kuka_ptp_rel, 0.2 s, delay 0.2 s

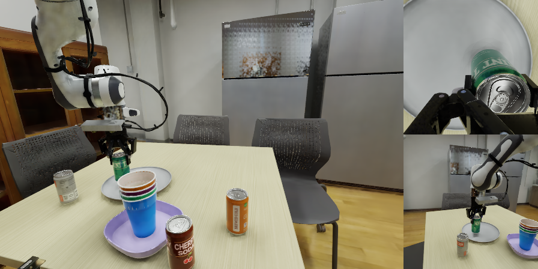R joints -2 34 17 -109 -16 141 14, 606 158 101, -1 0 -100, -15 99 0, 59. Camera 1 -317 384, 94 23 -26, 23 -97 -4

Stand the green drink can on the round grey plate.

PTP_REL {A1 -0.01, A2 0.07, A3 0.00, A4 -0.01, A5 -0.04, A6 0.08, A7 0.02}
GRIP(18.8)
